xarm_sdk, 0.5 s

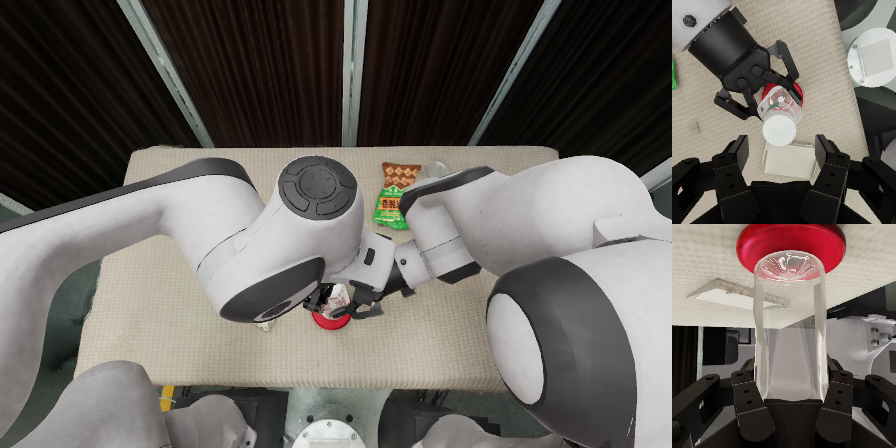R 272 20 112, -38 86 -34, -92 -40 1, 50. L 270 23 265, 0 0 -100, -97 26 0, 60. Camera 113 -7 876, 39 4 -92, 7 -100 -1
right.set_servo_cartesian([271.8, 19.6, 111.7, 179.0, 70.2, -67.4])
right.set_gripper_position(499)
left.set_servo_cartesian([270.5, 23.3, 265.3, -179.9, 0.1, -104.9])
left.set_gripper_position(601)

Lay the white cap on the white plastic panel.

right.set_servo_cartesian([272.3, 20.3, 105.7, 179.0, 70.1, -67.4])
right.set_gripper_position(102)
left.set_servo_cartesian([271.5, 21.4, 241.5, -180.0, 0.0, -105.0])
left.set_gripper_position(600)
